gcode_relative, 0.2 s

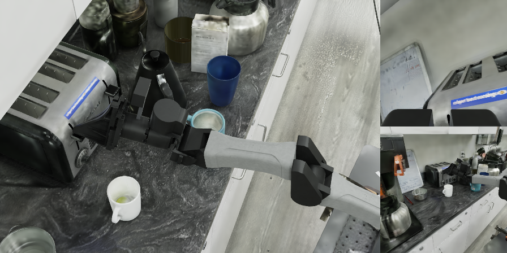R 729 231 167, 92 34 20, 40 -81 -44, 0. Camera 194 686 1072, 30 -52 -80, -86 -51 1

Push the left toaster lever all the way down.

G91 G1 X-0.2 Y0.1 Z1.6 A0.2 B-0.1 C0.0 S0.0
